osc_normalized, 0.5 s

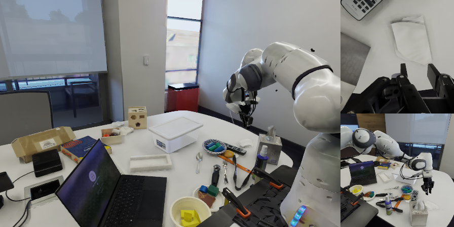R 531 -559 139, -12 -21 -97, 88 -48 0, 35. Camera -77 576 662, 73 -59 -36, -62 -79 4

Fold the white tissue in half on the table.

[-0.002, -0.002, 0.001, 0.006, -0.001, 0.008, 0.19]
